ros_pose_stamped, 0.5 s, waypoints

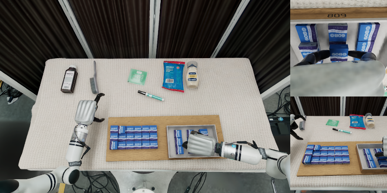R 328 -220 54, 26 1 -97, -1 100 0, 33, tips -3 97 119, -14 128 140, -19 78 87, -34 80 74, -52 78 70. L 480 196 90, 41 -56 -72, 85 -4 52, 105, tips 9 67 142, 20 161 140, 24 79 86, 38 78 74, 53 77 64. Camera 198 -2 873, 40 0 -92, 1 -100 0
right_pose: {position: {x: 0.3280, y: -0.2203, z: 0.0545}, orientation: {x: -0.006, y: 0.991, z: 0.002, w: 0.132}}
right_gripper: {position: 0.0327}
right_thumb: {thumb_x: -0.0029, thumb_y: 0.0966, thumb_z: 0.1194}
right_index: {index_x: -0.0143, index_y: 0.1278, index_z: 0.1398}
right_middle: {middle_x: -0.0192, middle_y: 0.0784, middle_z: 0.0868}
right_ring: {ring_x: -0.0343, ring_y: 0.0799, ring_z: 0.0739}
right_little: {little_x: -0.0517, little_y: 0.0781, little_z: 0.0697}
left_pose: {position: {x: 0.4799, y: 0.1958, z: 0.0901}, orientation: {x: 0.722, y: 0.581, z: -0.017, w: 0.375}}
left_gripper: {position: 0.1050}
left_thumb: {thumb_x: 0.0087, thumb_y: 0.0667, thumb_z: 0.1423}
left_index: {index_x: 0.0198, index_y: 0.1610, index_z: 0.1397}
left_middle: {middle_x: 0.0240, middle_y: 0.0786, middle_z: 0.0865}
left_ring: {ring_x: 0.0379, ring_y: 0.0785, ring_z: 0.0742}
left_little: {little_x: 0.0533, little_y: 0.0771, little_z: 0.0640}

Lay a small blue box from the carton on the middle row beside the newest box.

right_pose: {position: {x: 0.3342, y: -0.1128, z: 0.0824}, orientation: {x: -0.005, y: 0.991, z: 0.007, w: 0.131}}
right_gripper: {position: 0.0101}
right_thumb: {thumb_x: -0.0030, thumb_y: 0.0965, thumb_z: 0.1194}
